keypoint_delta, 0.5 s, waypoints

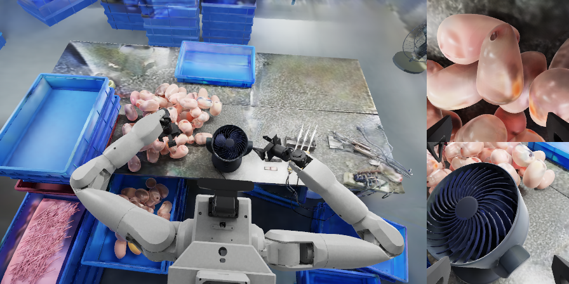R 252 992 564, -66 43 62, 68 -1 73, 83. L -223 1136 674, 1 100 2, -93 1 -36, 77. Camera 1304, 2 87 50, 100 -2 0

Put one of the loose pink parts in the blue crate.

R500500500497500497503500503 L499587495502498499492500497
